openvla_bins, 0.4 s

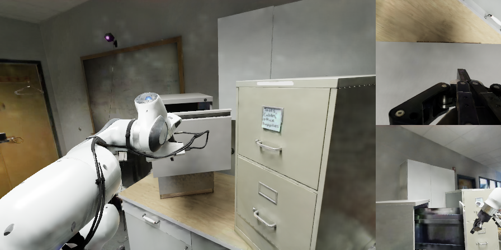R -69 142 806, 16 65 74, -98 18 5, 0. Camera 781, -5 -97 -23

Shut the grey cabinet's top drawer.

127 126 129 128 128 128 0
